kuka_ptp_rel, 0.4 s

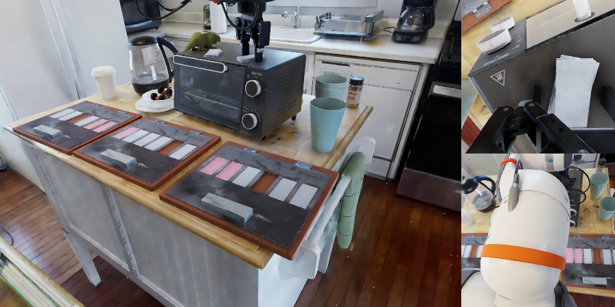R joints -31 45 29 -67 -21 107 27, 732 -165 214, 1 0 -100, 51 86 0, 66. Camera 1 -567 410, 71 47 -52, 54 -84 -3

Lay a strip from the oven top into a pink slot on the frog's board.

PTP_REL {A1 0.18, A2 0.08, A3 -0.07, A4 0.32, A5 -0.25, A6 -0.37, A7 0.25}
GRIP(51.1)
